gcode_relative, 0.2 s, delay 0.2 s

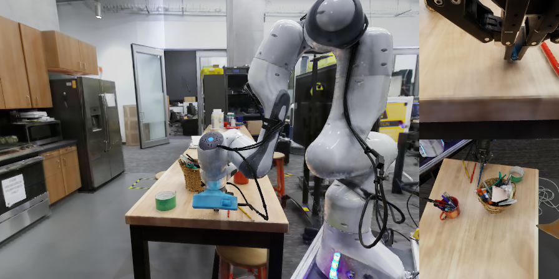R 402 57 18, 27 -42 -86, -85 -53 0, 10. Camera -57 654 419, 62 -76 -18, -77 -63 -1

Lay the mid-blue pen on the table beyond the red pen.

G91 G1 X0.3 Y-0.1 Z-0.7 A0.0 B0.0 C0.0 S25.2
